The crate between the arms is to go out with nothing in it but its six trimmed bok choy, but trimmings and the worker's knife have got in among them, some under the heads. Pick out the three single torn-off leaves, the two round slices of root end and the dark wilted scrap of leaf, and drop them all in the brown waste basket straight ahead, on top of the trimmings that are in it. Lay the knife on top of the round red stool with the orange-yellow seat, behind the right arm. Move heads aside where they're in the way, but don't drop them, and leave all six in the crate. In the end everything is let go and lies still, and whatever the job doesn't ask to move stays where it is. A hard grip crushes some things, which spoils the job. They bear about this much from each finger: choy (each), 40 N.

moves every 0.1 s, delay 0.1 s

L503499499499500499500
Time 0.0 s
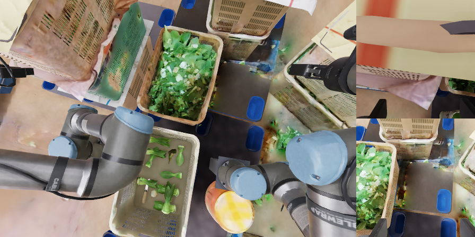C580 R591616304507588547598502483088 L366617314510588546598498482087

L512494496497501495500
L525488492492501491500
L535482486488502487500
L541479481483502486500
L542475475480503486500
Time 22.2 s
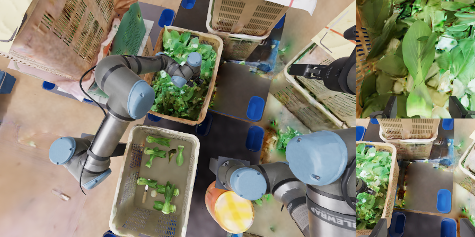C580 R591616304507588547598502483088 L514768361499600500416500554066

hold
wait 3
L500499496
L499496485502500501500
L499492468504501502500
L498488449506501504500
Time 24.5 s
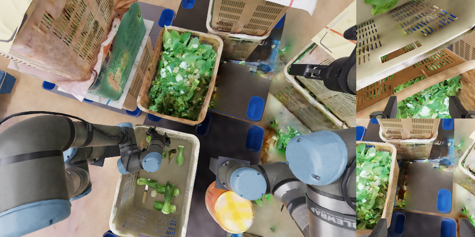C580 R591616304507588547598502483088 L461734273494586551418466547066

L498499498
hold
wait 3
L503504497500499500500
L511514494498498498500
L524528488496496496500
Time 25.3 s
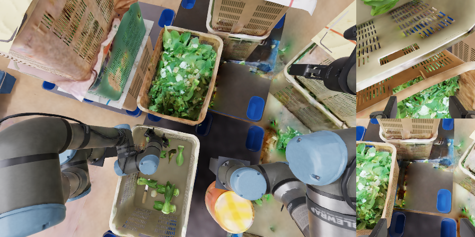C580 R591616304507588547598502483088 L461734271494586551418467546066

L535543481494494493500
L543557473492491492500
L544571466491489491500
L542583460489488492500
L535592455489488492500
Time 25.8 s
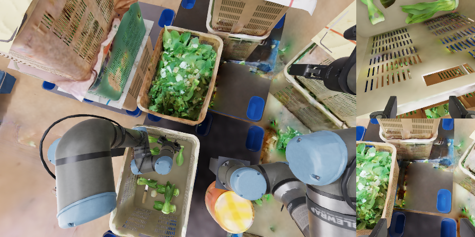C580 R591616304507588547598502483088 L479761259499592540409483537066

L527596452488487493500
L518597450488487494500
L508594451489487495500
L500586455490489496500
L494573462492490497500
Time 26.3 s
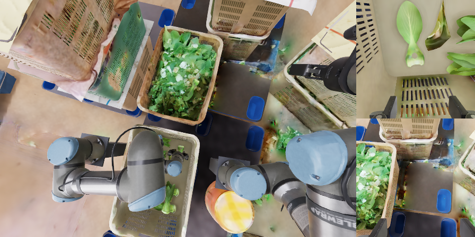C580 R591616304507588547598502483088 L487804237502597523402497519066

L492556471493493498500
L493536482496495499500
L496516492
L499504498
hold
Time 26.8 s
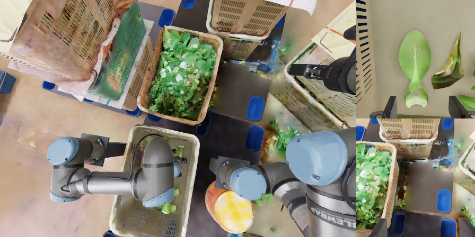C580 R591616304507588547598502483088 L485819229502599517401500512066

hold
hold
L501507500500500500470
L502513501500500500470
L503517501500499500472
L503516502500499500487
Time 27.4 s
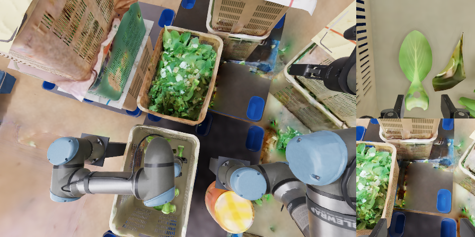C580 R591616304507588547598502483088 L486822229502599517401500512035

L504516502
L503516503
L504516503
L502513503
L502513503
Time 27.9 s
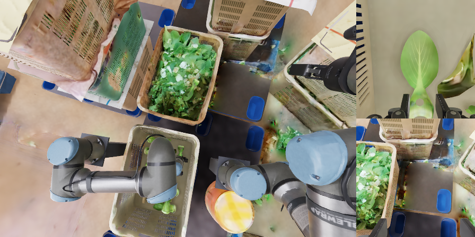C580 R591616304507588547598502483088 L488829230502599517401500512035

L500514504
L501517505
L500517505
L501517504
L500516504
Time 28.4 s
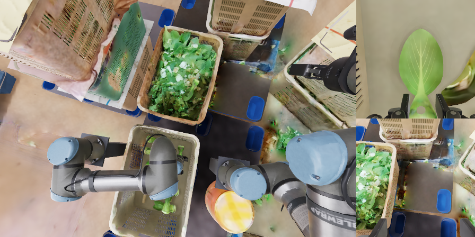C580 R591616304507588547598502483088 L488836231502599517401500512035

L501516504
L500516505
L501511503
L500511503
L501512504
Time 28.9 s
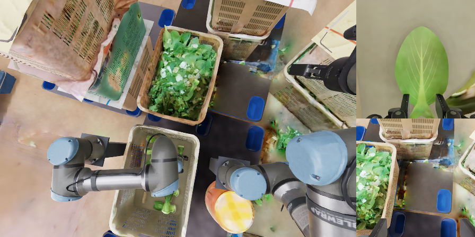C580 R591616304507588547598502483088 L488842232502599517401500512035

L500510503
L500506503
L500505502
L500505502
L500504502
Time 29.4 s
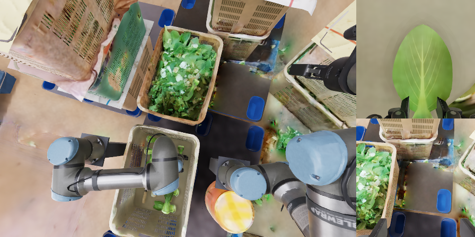C580 R591616304507588547598502483088 L488846233502599517401500512035

L500501502
L500501502
hold
hold
L500500501500499500464
L500500501500499500464
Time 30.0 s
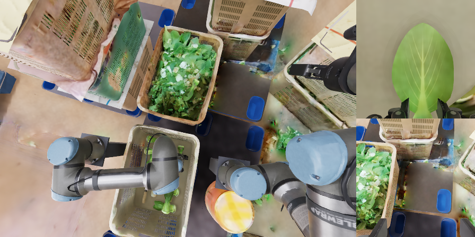C580 R591616304507588547598502483088 L488846233502599517401500512034

L500500500500499500466
L500500500500500500481
L500500500500500500487
L500500500500500500488
L500500500500500500488
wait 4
L500494499
L500488498
L501483497
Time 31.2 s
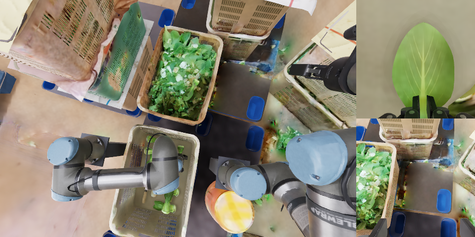C580 R591616304507588547598502483088 L487845233502599517401500511012

L502483496
L501483496
L501488497
L501488497
L501487497
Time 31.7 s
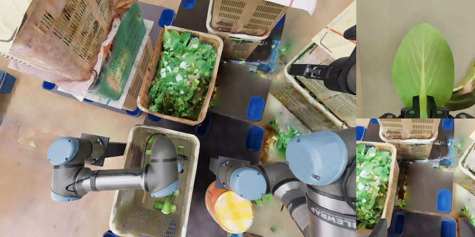C580 R591616304507588547598502483088 L487839232502599517401500511012

L500482496
L501482496
L501482496
L501489497
L501495498
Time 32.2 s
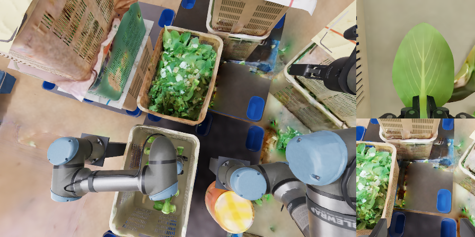C580 R591616304507588547598502483088 L487832231502599517401500511012

hold
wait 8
L501493501501501500490
L506475504502505499490
L510449507505510498490
L512425510508515497490
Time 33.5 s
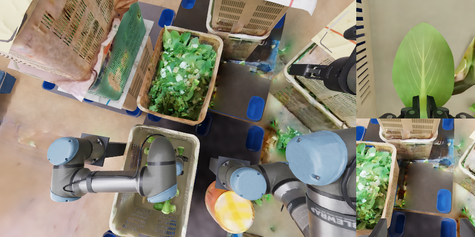C580 R591616304507588547598502483088 L489823232504598519401501516012

L510407512510518497490
L505397513512521497490
L497392513513521497490
L489396513513520497490
L482404512512518498490
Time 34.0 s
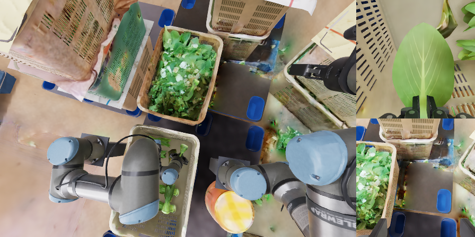C580 R591616304507588547598502483088 L491782237515593533410500543012

L480419511511516499490
L481438508509512499490
L486462505506507499490
L493484502503503500490
L498497500
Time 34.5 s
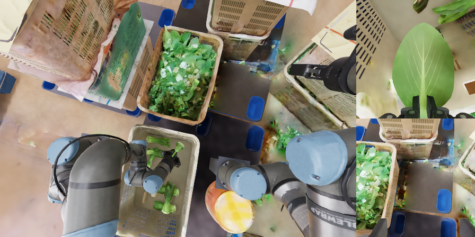C580 R591616304507588547598502483088 L483752241525587542420494560012

hold
hold
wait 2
L509498511499497499490
L531489539496488497490
L556475582493477494490
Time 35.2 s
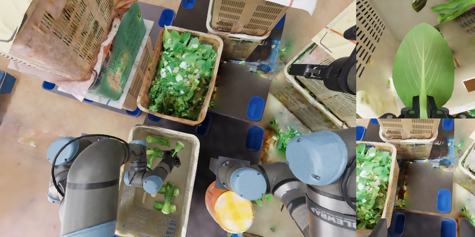C580 R591616304507588547598502483088 L487751245523588542418495556012

L567459620492469491490
L542469587495479494490
L531464593495480493490
L520461594495480494490
L519458600496479493490
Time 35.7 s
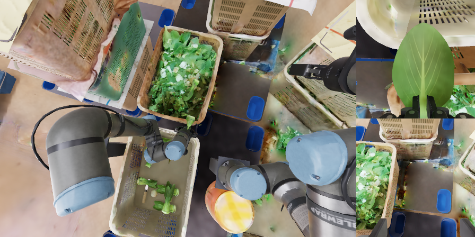C580 R591616304507588547598502483088 L506737284518589541404508526012

L505480546498490497490
L500495512
hold
hold
hold
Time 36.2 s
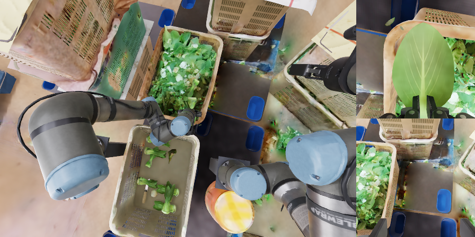C580 R591616304507588547598502483088 L509729303516590541402512512012

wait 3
L501509512498499501490
L500532545493495504490
L494563586486489508490
L480587615480484509490
L482561578486489506490
L473560574485489504490
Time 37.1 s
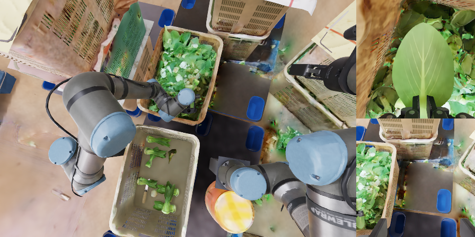C580 R591616304507588547598502483088 L504754337503597523400504494012

L468558567485490503490
L465559570485489502490
L481529529493495501490
L495508507
hold
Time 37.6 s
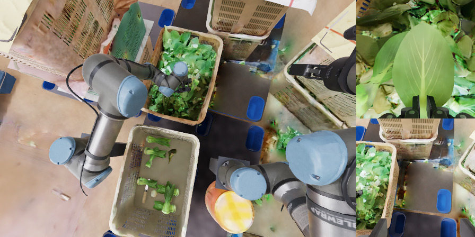C580 R591616304507588547598502483088 L494770357498600508401500483012

hold
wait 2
L500500499500500500540
L500498499500500500540
L500493499500500500540
L501488500500500500540
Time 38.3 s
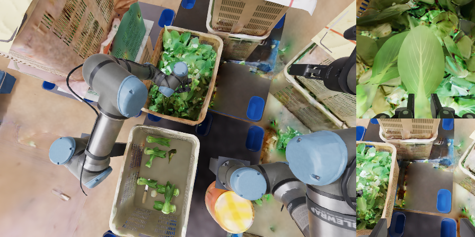C580 R591616304507588547598502483088 L494770356498600508401500483034

L501490500500500500531
L501495500500500500519
L501498500500500500508
hold
hold
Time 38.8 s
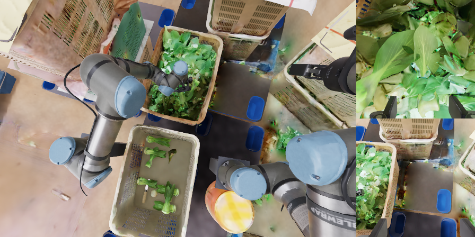C580 R591616304507588547598502483088 L494768356498600508401499483066

hold
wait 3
L505496487501502499500
L515485452502505499500
L524471403502510499500
L524460361503513499500
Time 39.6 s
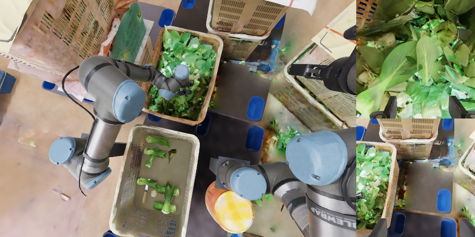C580 R591616304507588547598502483088 L499763341499600510401501489066

L513472402502510499500
L501471393502510499500
L487469381502512498500
L487473394502510498500
L479478413502509498500
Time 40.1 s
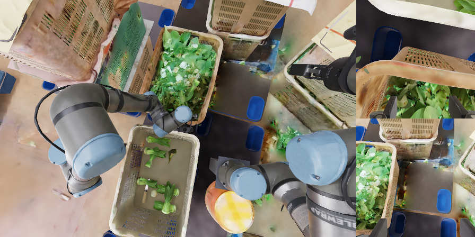C580 R591616304507588547598502483088 L500747286505599513400504508066

L474482424501508499500
L471482423501509499500
L486492468500504499500
L496499493
hold
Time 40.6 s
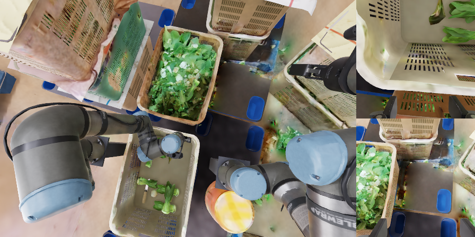C580 R591616304507588547598502483088 L492742264507599514401505516066

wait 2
L500506498
L501520492
L502542482498500501500
L501563472496500502500
L496580463495500502500
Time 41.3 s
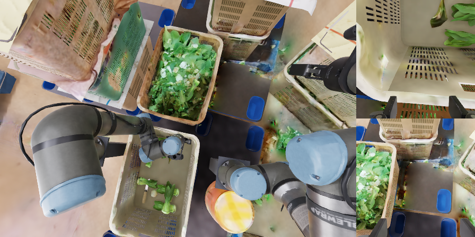C580 R591616304507588547598502483088 L493755259506599512401505516066

L487591456495500502500
L477598452495500502500
L466598450495500503500
L457594452495500503500
L451584455496500503500
